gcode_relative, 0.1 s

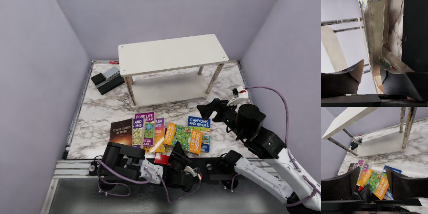R 210 -172 282, 89 37 -28, 25 -88 -40, 87. L 94 -55 59, 84 -47 -29, -24 17 -96, 49. Camera -110 43 851, 49 -1 -87, -1 -100 0

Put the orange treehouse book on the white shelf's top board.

T2 G91 G1 X1.2 Y-0.5 Z0.5 A-0.3 B-0.4 C0.0 S30.6
